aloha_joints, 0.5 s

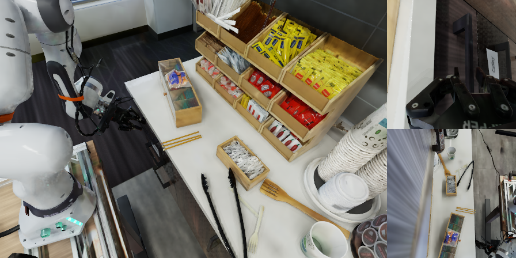R joints 64 46 3 -125 -77 121 58, 317 315 -93, 69 -44 -57, -65 -4 -76, 37. Camera 226 -392 708, 29 55 -78, 88 -47 0
[1.117, 0.810, 0.047, -2.177, -1.343, 2.104, 1.008, 0.41]

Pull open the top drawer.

[1.106, 0.864, 0.034, -2.131, -1.381, 2.135, 1.018, 0.41]
